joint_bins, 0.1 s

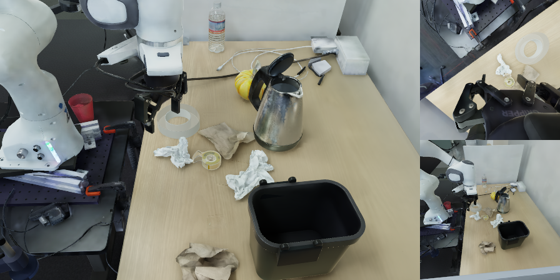R joints -16 -29 -10 -161 -8 130 23, 301 -151 145, -8 -1 -100, 68 73 -6, 87. Camera 311 -756 656, 12 71 -69, 99 -16 0

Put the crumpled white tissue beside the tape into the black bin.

127 131 129 128 130 134 135 255
